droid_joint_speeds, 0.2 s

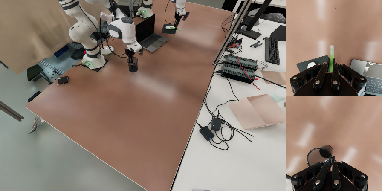R joints 3 -14 0 -158 0 144 -26, 381 -505 142, 1 0 -100, 49 -87 0, 7. L joints -19 19 -10 -126 8 144 -34, 483 258 87, 0 1 -100, -3 -100 -1, 14. Camera 849 -1167 878, -28 49 -83, 88 47 -2

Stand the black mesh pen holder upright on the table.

[0.00, -0.02, 0.00, 0.01, 0.00, -0.02, 0.00, 1.00, 0.00, 0.00, 0.00, 0.00, 0.00, 0.00, 0.00, 1.00]
